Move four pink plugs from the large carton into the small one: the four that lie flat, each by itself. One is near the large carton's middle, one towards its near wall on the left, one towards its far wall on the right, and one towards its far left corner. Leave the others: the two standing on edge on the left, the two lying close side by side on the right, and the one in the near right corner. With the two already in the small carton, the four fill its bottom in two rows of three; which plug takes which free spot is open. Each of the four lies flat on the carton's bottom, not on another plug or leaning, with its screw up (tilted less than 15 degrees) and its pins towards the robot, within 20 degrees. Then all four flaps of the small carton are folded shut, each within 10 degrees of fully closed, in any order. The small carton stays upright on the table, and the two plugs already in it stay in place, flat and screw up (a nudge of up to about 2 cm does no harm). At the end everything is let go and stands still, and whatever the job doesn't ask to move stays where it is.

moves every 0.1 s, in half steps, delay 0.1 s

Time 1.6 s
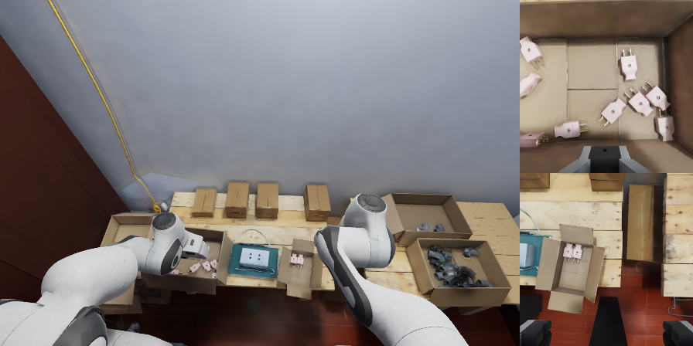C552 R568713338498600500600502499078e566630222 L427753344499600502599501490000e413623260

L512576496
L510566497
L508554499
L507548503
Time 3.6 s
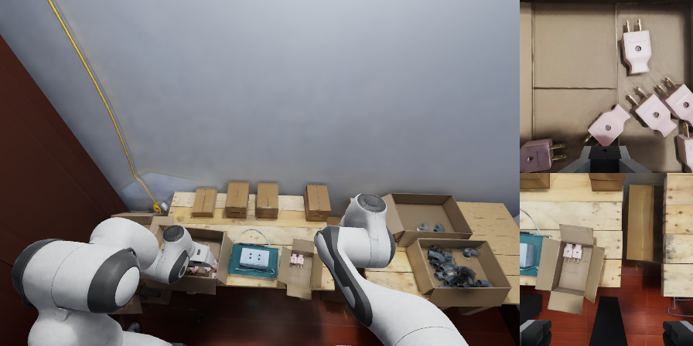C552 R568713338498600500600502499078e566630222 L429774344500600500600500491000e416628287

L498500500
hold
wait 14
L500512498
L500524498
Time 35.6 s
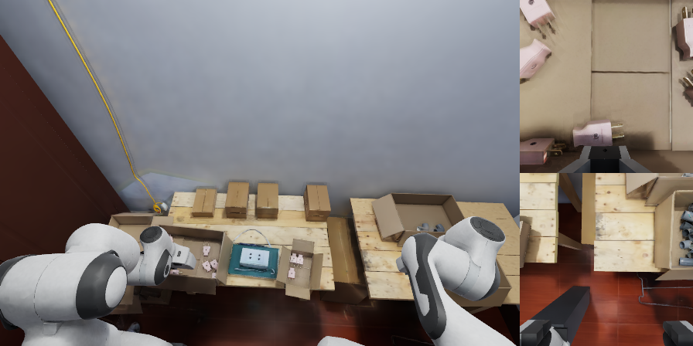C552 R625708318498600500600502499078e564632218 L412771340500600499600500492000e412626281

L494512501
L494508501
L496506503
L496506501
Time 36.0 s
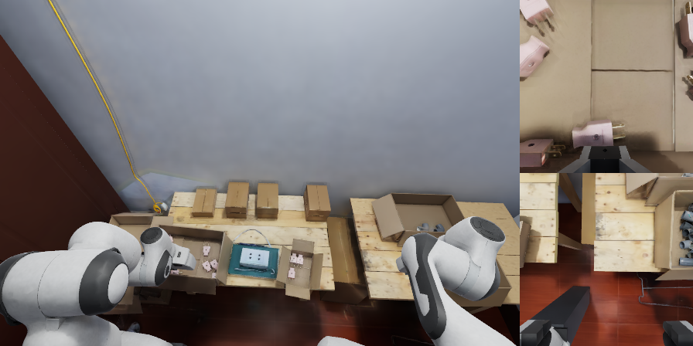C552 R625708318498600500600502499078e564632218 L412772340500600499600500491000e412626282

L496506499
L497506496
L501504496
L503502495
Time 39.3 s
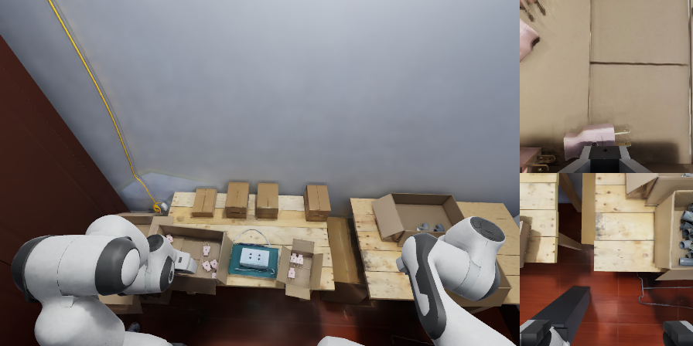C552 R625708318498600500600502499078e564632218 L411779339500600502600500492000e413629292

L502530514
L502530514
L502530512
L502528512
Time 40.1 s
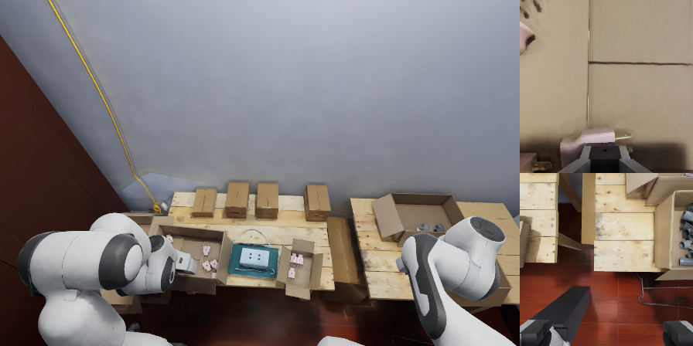C552 R625708318498600500600502499078e564632218 L412781339500600502600501492000e413631295

L501518506
L500512502
L500506498
L499506496
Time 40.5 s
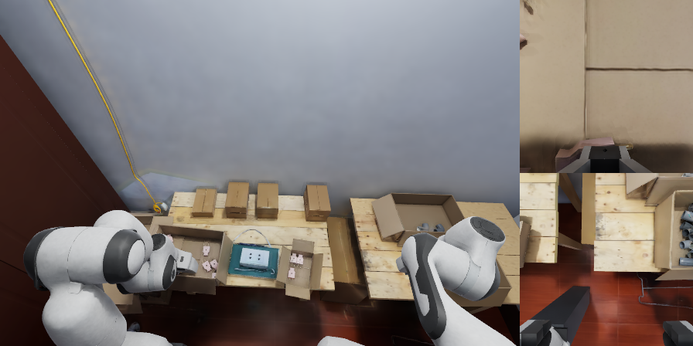C552 R625708318498600500600502499078e564632218 L412783341500600501600500491000e413632298

L499506496
L502506498
L504506497
L506506499
L506506501
L510506503
L513506504
L515506508
L518506510
L522506511
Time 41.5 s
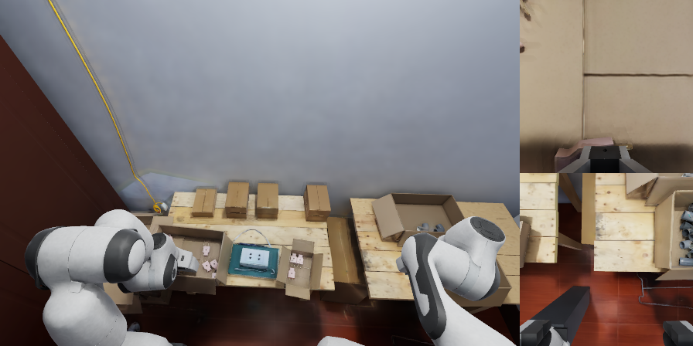C552 R625708318498600500600502499078e564632218 L412783343500600502600500491000e413632298

L524506513
L524506515496496501500
L524506515494494501500
L522506515494494501500
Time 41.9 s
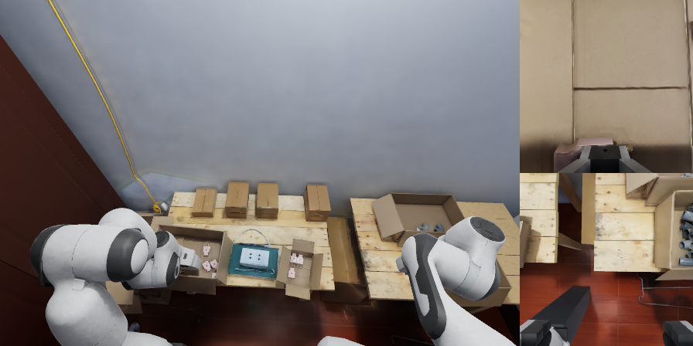C552 R625708318498600500600502499078e564632218 L415783345500600503599500490000e414633300

L522506515494494501500
L523506517494494501500
L523508517494494501500
L523508517494496501500
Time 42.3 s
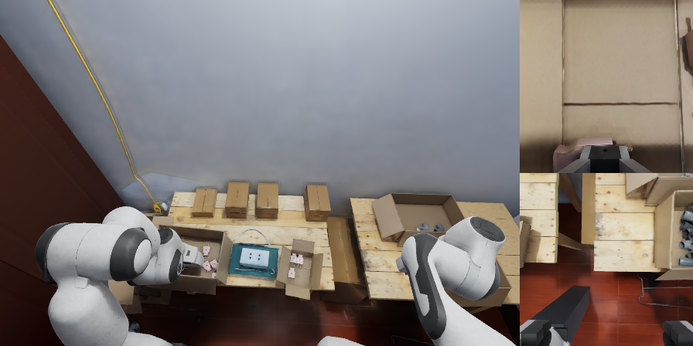C552 R625708318498600500600502499078e564632218 L417783348500600503599500490000e416634301

L523508517494496501500
L523506517494494501500
L523506517494494501500
L518506510494494501500
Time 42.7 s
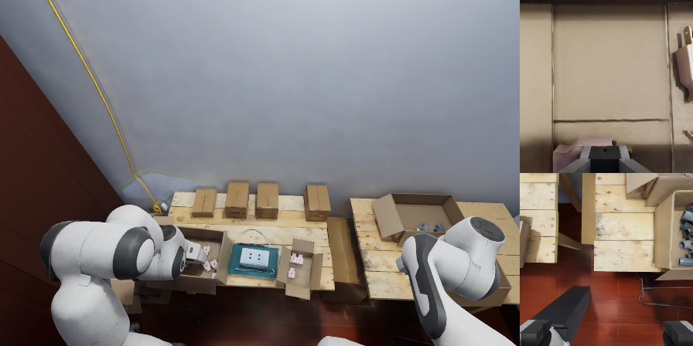C552 R625708318498600500600502499078e564632218 L420783352501600503599500490000e417634302

L512506502494494501500
L508492497494494503500
L505478495494496503500
L501458492494494503514
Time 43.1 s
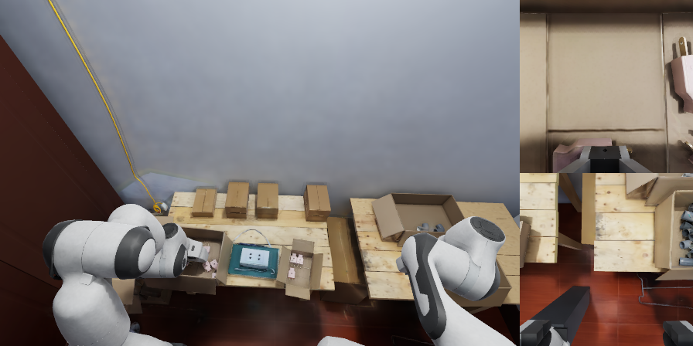C552 R625708318498600500600502499078e564632218 L421783353501600503600500490000e417635302

L494440489494492501510
L489430479496480501540
L483424470498470500540
L489434469500474500540
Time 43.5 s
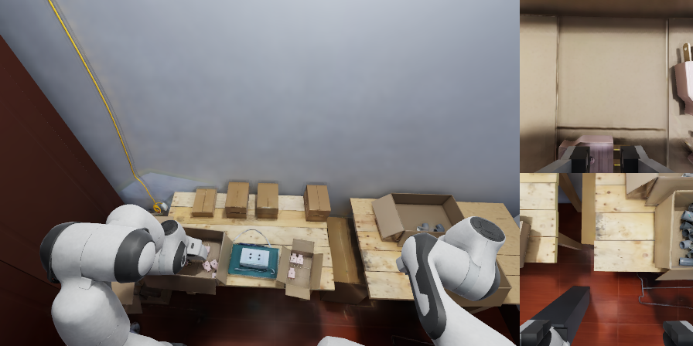C552 R625708318498600500600502499078e564632218 L419781354500600500600500495032e418633300

L497446466498484500536
L503460467498492500522
L506468469498496500511
L506472473
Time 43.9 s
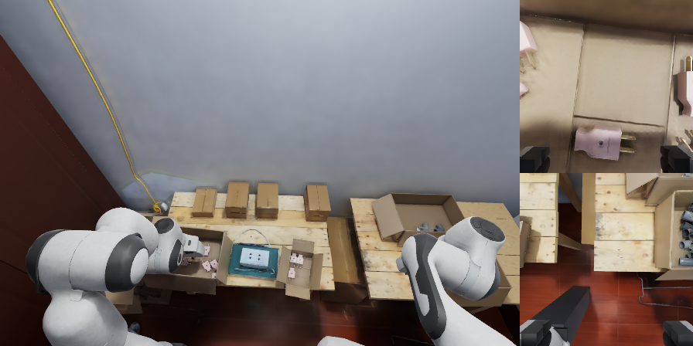C552 R625708318498600500600502499078e564632218 L418777353500600501600500503078e417631294

L504472473
L505470481
L505470491
L505472503
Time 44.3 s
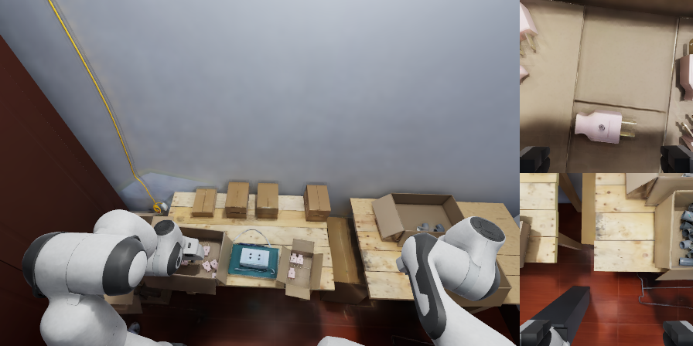C552 R625708318498600500600502499078e564632218 L418776349499600498600501503078e416630292

L503478508
L501488508
L499498506
L499504504
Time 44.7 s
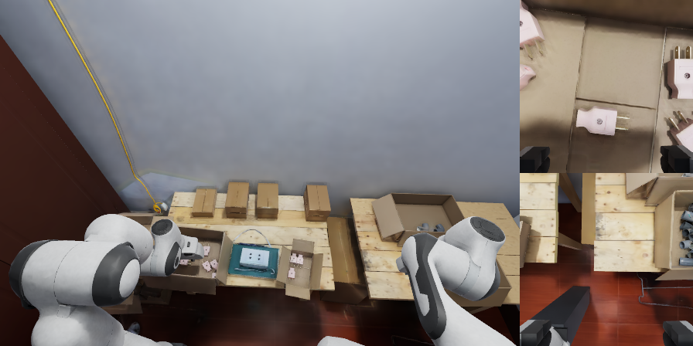C552 R625708318498600500600502499078e564632218 L418772349500600500600500504078e415628288

L499508504
L499508504
L499508504
L499508504
L499508504
L499508504
L499508504
L499506504
L499504506
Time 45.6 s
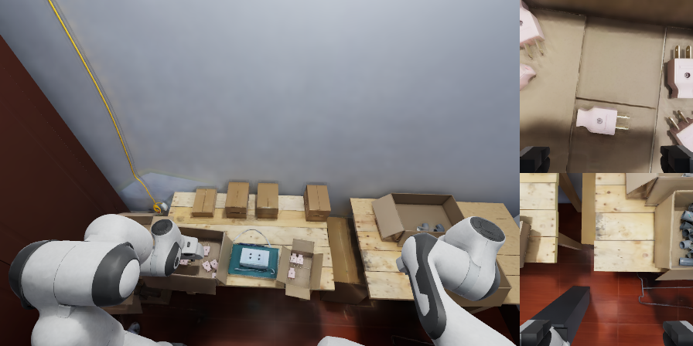C552 R625708318498600500600502499078e564632218 L418773349500600500600500504078e415628288

L499502508
L499500506
L501500504
hold
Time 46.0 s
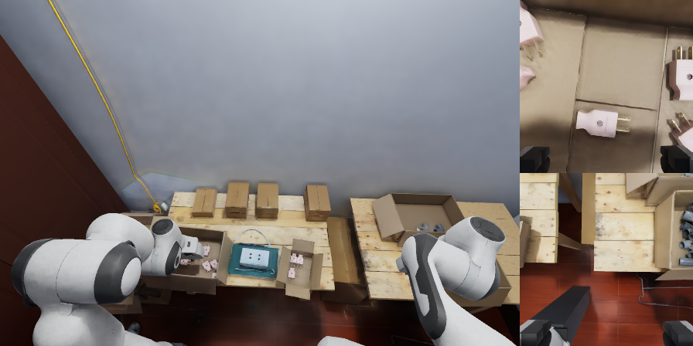C552 R625708318498600500600502499078e564632218 L418773350500600500600500504078e416628289

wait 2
L497518507501514504500
L496534513501524510500
L494540515499526510500
L494546513499518508500
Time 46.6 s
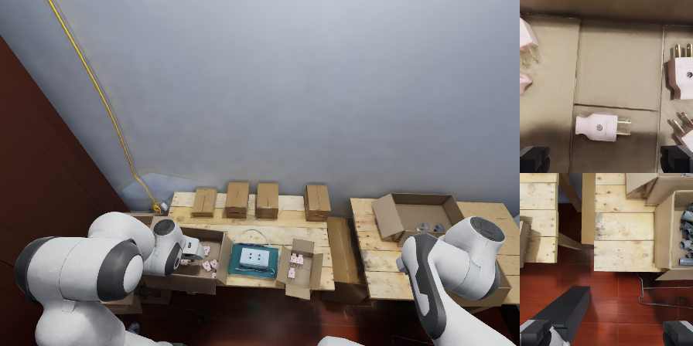C552 R625708318498600500600502499078e564632218 L418775350498600501600502497078e416629291

L499544510499508504500
L501538508
L503530504
L505520503
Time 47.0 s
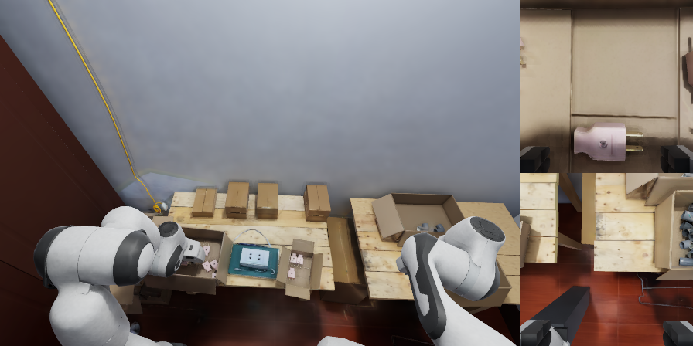C552 R625708318498600500600502499078e564632218 L417781351495600500600505492078e418633298

L505516503
L505516503
L505514503
L503514504
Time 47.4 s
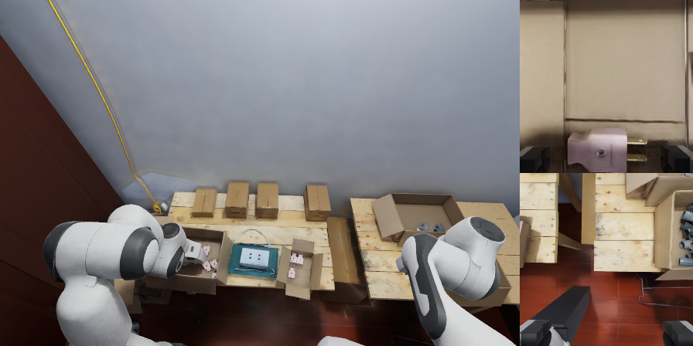C552 R625708318498600500600502499078e564632218 L417784351495600500599505492078e419635302

L503510504
L501508504
L502504502
L502500502
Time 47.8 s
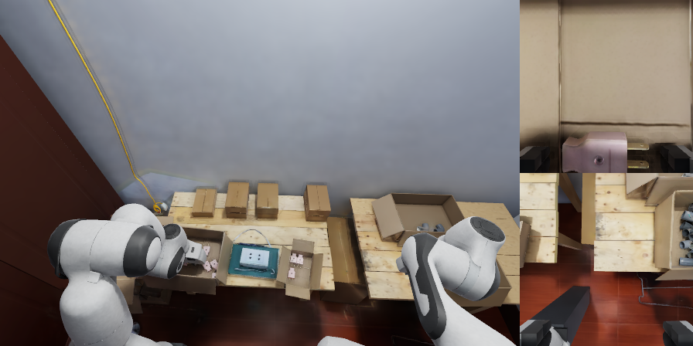C552 R625708318498600500600502499078e564632218 L417785351494600500599506491078e419636303

hold
hold
hold
hold
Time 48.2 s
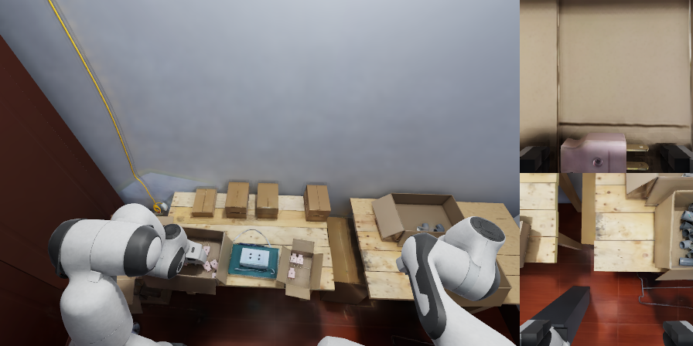C552 R625708318498600500600502499078e564632218 L418785352495600500599505491078e419636304

hold
hold
hold
hold
